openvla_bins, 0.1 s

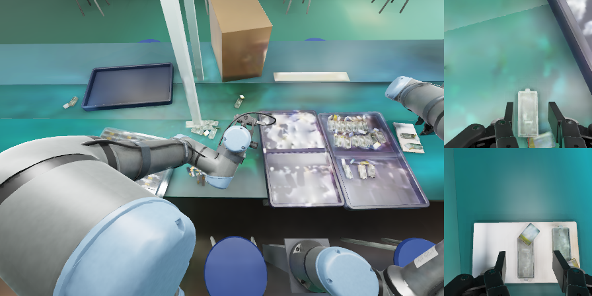R 887 -87 800, 40 47 79, -13 88 -45, 50. L 89 -26 803, 16 0 99, 95 26 -15, 38. Camera 766, -1 -45 -89

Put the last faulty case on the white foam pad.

128 128 128 128 128 128 145 128 128 128 128 128 128 111
